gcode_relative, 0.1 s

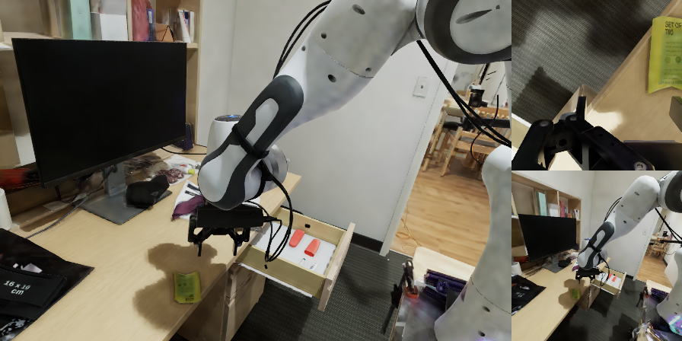R 545 104 79, 2 1 -100, 73 69 2, 81. Camera 183 597 597, 45 -79 -42, -83 -54 12

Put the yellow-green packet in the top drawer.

G91 G1 X2.9 Y13.3 Z-1.6 A0.0 B-0.1 C1.2 S85.7
